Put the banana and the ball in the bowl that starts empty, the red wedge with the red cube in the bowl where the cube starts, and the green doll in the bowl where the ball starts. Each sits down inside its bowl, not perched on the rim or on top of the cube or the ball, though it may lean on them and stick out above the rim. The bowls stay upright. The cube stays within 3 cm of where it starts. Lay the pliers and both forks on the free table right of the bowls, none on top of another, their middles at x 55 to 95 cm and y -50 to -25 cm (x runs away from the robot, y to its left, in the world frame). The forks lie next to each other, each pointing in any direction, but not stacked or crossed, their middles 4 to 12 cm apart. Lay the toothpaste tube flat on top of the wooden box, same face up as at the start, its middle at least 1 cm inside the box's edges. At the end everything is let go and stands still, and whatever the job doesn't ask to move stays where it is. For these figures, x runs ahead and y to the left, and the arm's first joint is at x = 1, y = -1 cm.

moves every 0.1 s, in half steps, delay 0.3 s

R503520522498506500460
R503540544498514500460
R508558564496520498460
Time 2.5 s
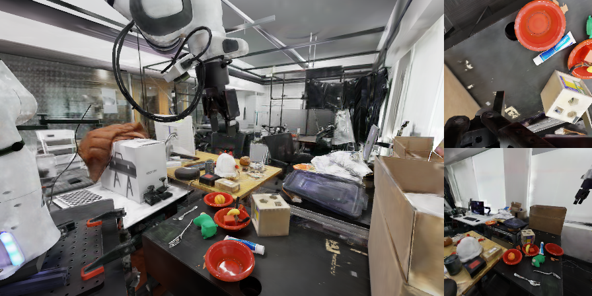C512 R501520362516598510457498590087e380417331

R511570575494524497469
R513574577494526497479
R513558557494520497489
R514556553493520495500
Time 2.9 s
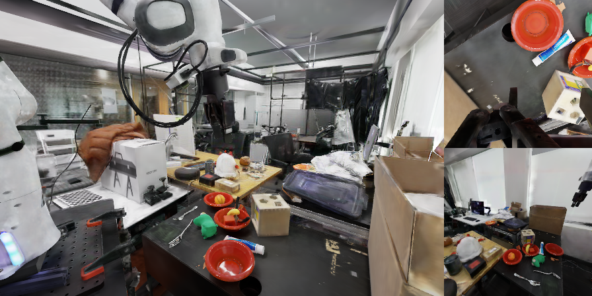C512 R500524367516598508463498593059e383416333

R517554554493524495500
R518558562493526493500
R517548554495522495500
R519552558495522495500
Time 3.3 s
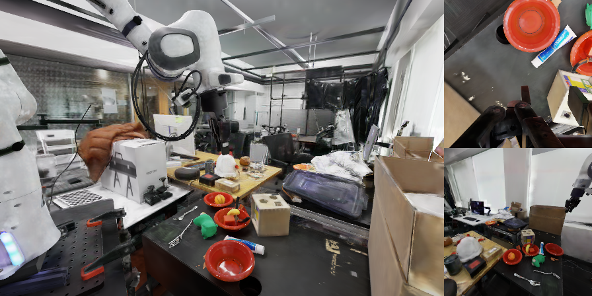C512 R501534377516599503473501596043e390417339

R523554560495526493500
R526558567495528493500
R523548560495522495500
R524552564497524492500
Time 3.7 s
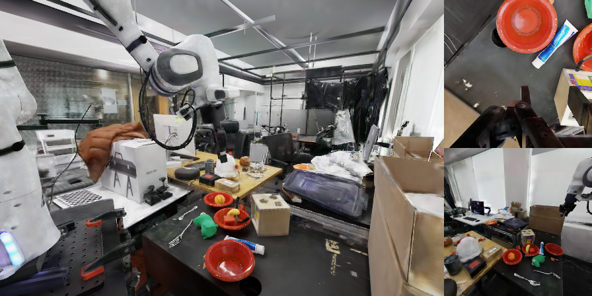C512 R501542385518598499485504599043e397418344

R528556565495526493500
R527562571495530491500
R526552563497524492500
R526554565497524492500
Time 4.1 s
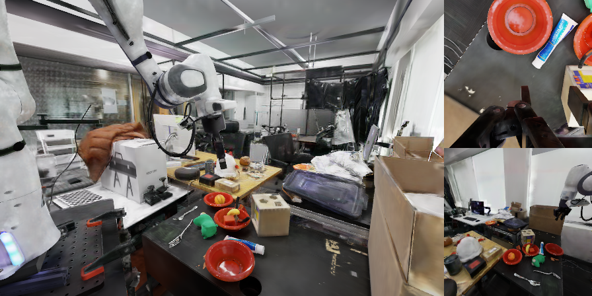C512 R501550393520598494498507600043e404420350

R528558567497526490500
R529562571495530489500
R527552559495524491500
R527556559495524491500
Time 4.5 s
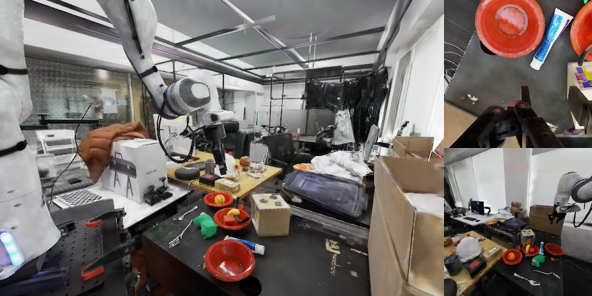C512 R502559402521597489511509599043e412424357

R529558557493526489500
R530562561492530487500
R526552549493524489500
R527554553491526489500
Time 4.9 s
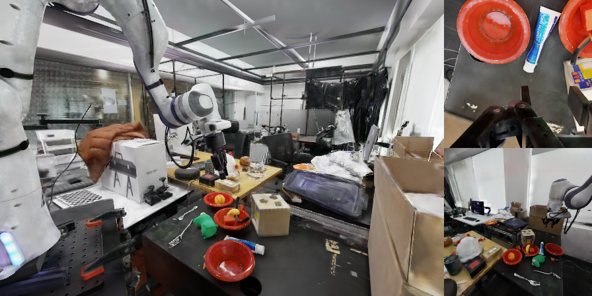C512 R503567411523596486524508597043e418429365

R531558555491528489500
R531562561490530487500
R530552551492522487500
R529556553492522487500
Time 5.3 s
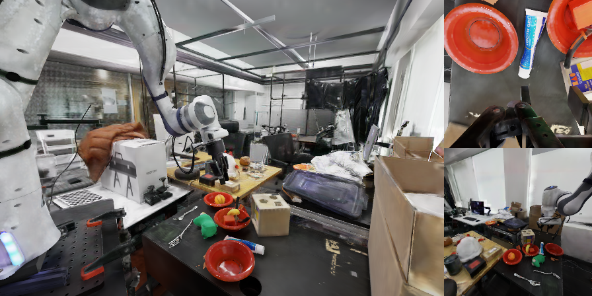C512 R504576420524595482537508592043e422436374

R529558555490524485500
R531564561490528485500
R528552551492522487500
R527558555492522487500
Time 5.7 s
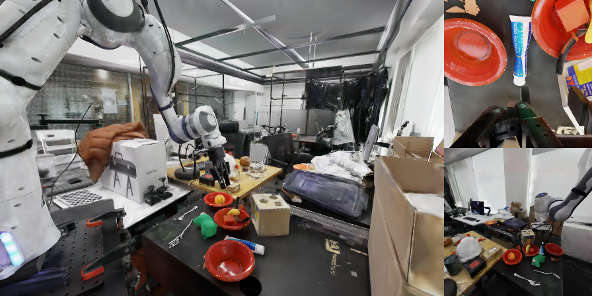C512 R505584428526594477549508587043e425444383

R527562557494526487500
R528568563494528487500
R525556553495522489500
R523560554495520489500
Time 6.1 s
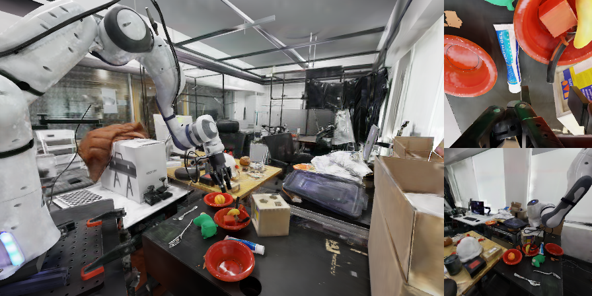C512 R507593435528592472558507581043e427454392

R524558551495520489500
R524554549495520489500
R523550544495518489500
R521544538495516491500
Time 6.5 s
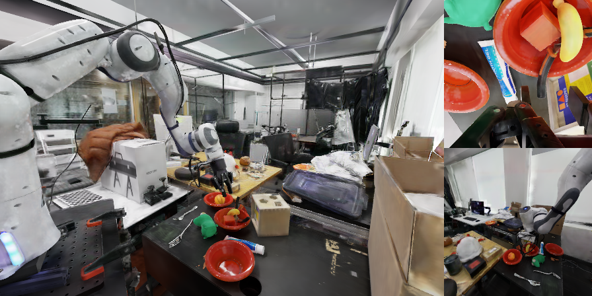C512 R508602443529590468567505574043e427465399

R520538532497512492500
R517524522497508494500
R516518516497508494500
R514514512495508495500
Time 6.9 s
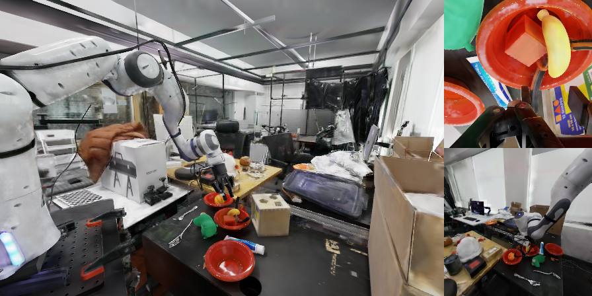C512 R509609448530589465573503569043e428475403

R512514513495508495500
R510514513498508496500
R507516511498506496500
R507514507498506496500
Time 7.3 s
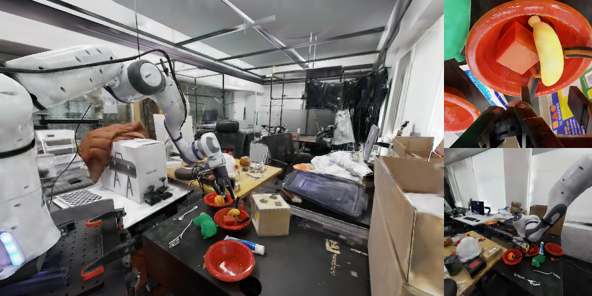C512 R511612450531588464574501567043e428481405

R507512505496506497500
R506508503496506497500
R506504503496504498500
R504502503
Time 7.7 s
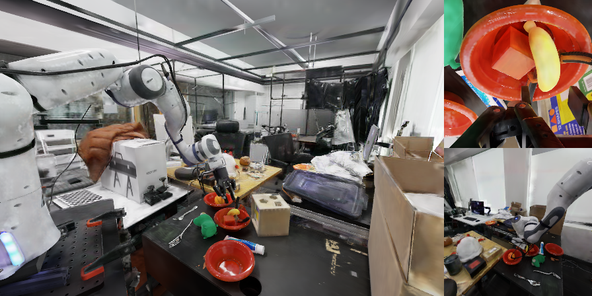C512 R512615451531588463576500565043e428484405

R504500503
R502498502
R502498502
hold
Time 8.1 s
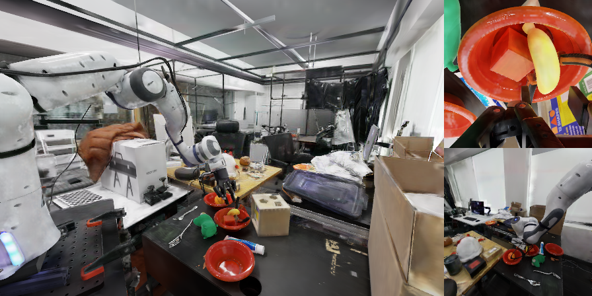C512 R512616451532587463576500565043e428486406

hold
hold
hold
hold
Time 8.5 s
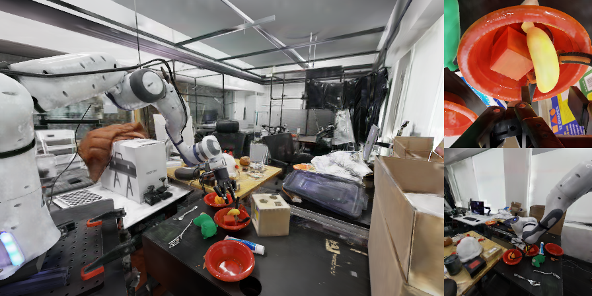C512 R512615452531587461577501564043e428486406

hold
hold
hold
hold
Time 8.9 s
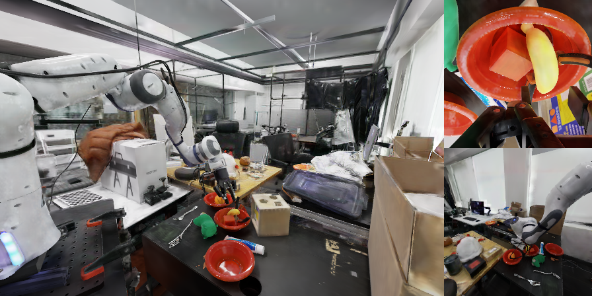C512 R512616452532586461577501564043e428487406

R510514499
R518528498
R525542493502498500500
R527550491
R525546491
R524542495
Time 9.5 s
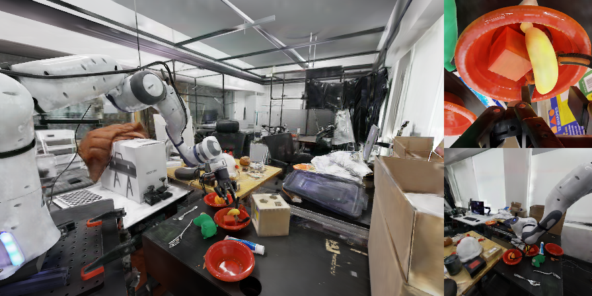C512 R513617451532586461577501564043e428489406

R520536500
R519528504
R517526504506498499500
R517524504506498499500
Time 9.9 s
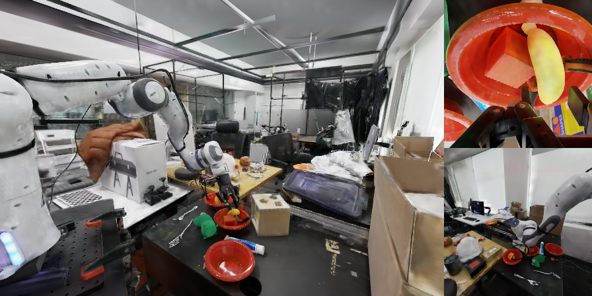C512 R515623448531586459577502564043e430494406

R515520504506498499500
R513518505506498499500
R513518505506498499500
R513516505506498499500
